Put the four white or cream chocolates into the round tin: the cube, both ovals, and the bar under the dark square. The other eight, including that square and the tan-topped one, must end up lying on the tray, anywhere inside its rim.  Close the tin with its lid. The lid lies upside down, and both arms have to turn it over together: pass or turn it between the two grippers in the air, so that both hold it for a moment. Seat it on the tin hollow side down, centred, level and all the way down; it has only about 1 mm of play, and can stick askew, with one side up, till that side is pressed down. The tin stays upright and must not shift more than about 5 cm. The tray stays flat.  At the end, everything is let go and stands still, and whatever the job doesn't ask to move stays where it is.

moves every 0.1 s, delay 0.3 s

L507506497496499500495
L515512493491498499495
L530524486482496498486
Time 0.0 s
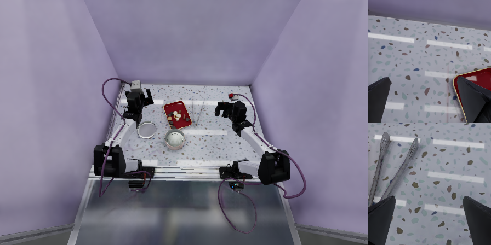C560 R569697394482538591598508516088 L440684404494527596599488510088

L540531481475493497489
L546535477469489497480
L547539472465486498487
L545545467462484499479
L543549463460483499487
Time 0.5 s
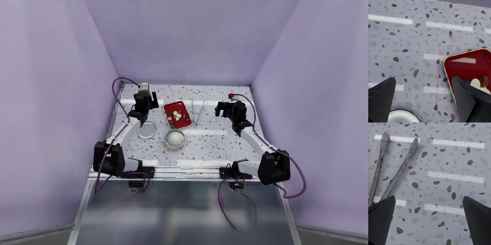C560 R569697394482538591598508516088 L455693399496547588599489510070

L539549463462483500480
L536546464464483500489
L526541474473485501490
L518537483480488501500
L509527491488491500500
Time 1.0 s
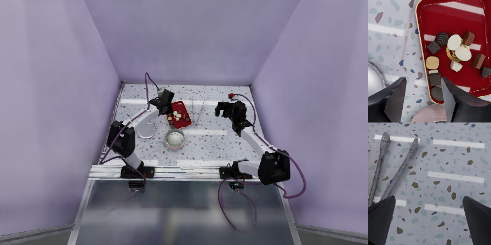C560 R569697394482538591598508516088 L476710391490579561597494523043

L506518498494494499500
L504505501498496499500
L503498503
L503496503
L503495503
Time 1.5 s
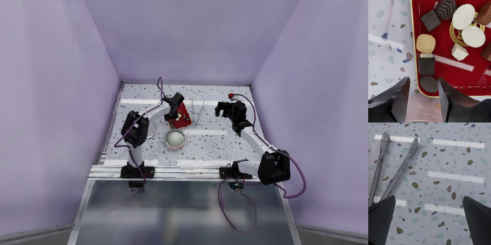C560 R569697394482538591598508516088 L482724386483590541594503534037

L503495503
L503495503
L502496502
hold
L499501497
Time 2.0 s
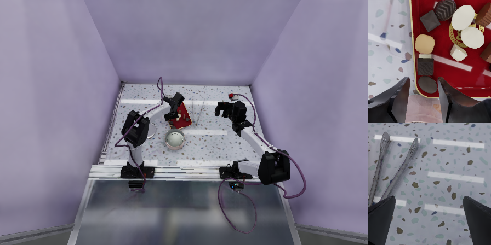C560 R569697394482538591598508516088 L482724387483590541594501535037

L498501497
L499501498
hold
hold
hold
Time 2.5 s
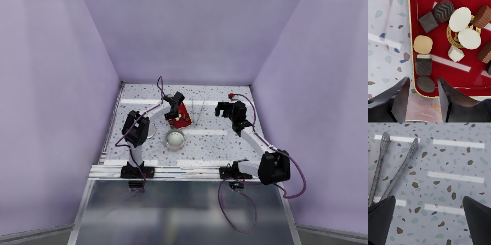C560 R569697394482538591598508516088 L482723387483590541593501536037

L500510499499502499500
L500520498497503499500
L500528498497503499500
L499534498497503499500
L499533499498503499500
L500528502500503499500
L500517504
L499510504
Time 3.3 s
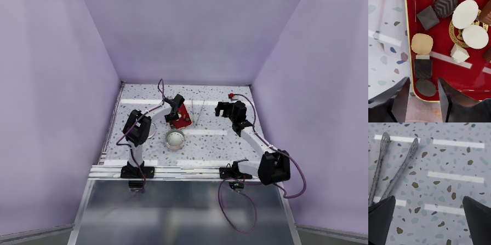C560 R569697394482538591598508516088 L483730386484591538594502535037

L498506503
L497505502
L497505500
L496505500
L496504500499501500485
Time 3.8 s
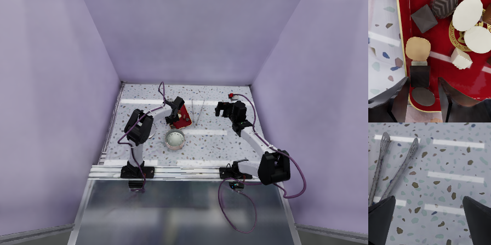C560 R569697394482538591598508516088 L484734386485591539594501534037

L497502501500501500485
L498501501500500500477
L499500501500500500485
L499491501500499500486
L500483501500499500486
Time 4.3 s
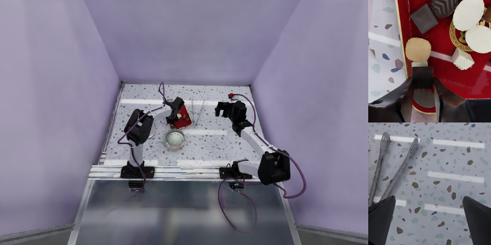C560 R569697394482538591598508516088 L483735386486591539595501532025

L500478501500499500486
L501472501
L502474503
L502477503
L501481501
L501483501
